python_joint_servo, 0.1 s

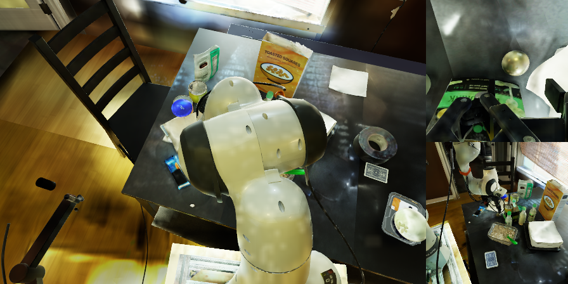R joints 28 28 -8 -136 -13 171 51, 502 172 69, 16 -5 -99, 29 96 0, 60. Camera 8 126 1035, 46 6 -89, 12 -99 0
arm.servo_j([0.483, 0.483, -0.145, -2.373, -0.229, 2.978, 0.888])
arm.gripper.move(0.060)

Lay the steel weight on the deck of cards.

arm.servo_j([0.485, 0.502, -0.147, -2.370, -0.230, 2.994, 0.891])
